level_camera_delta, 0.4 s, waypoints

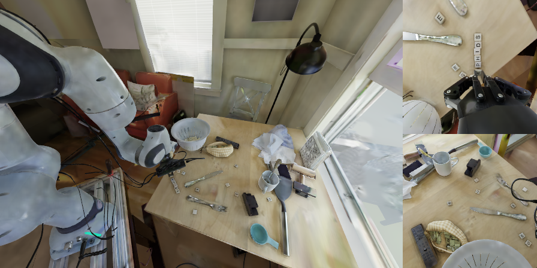R -194 676 388, 0 100 -3, -89 -2 -46, 17. Camera 709, -1 68 73, 100 2 0

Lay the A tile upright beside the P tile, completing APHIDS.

R495507504504494500483
